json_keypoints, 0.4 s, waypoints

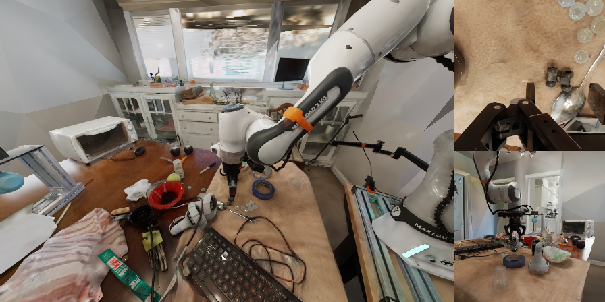R 575 175 85, 1 -4 -100, -52 85 -4, 51. Camera 386 523 518, 45 -73 -52, -85 -53 0
{"arm": {"points": [574.6, 179.9, 205.1, 593.7, 145.1, 86.5, 556.9, 205.4, 83.9]}}

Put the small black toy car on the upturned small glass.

{"arm": {"points": [576.5, 182.8, 187.0, 594.0, 152.1, 67.0, 558.8, 213.7, 67.1]}}
